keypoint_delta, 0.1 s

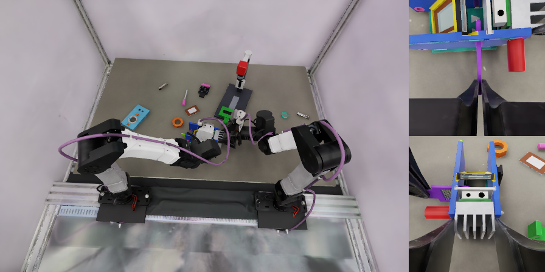R 89 796 447, -94 25 23, 24 2 97, 49. L 2 821 380, 20 71 68, 96 0 -29, 5. Camera 869, 1 87 49, 100 -2 0

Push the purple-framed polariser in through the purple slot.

R501500503506503526503500497 L494500501495499502504498499
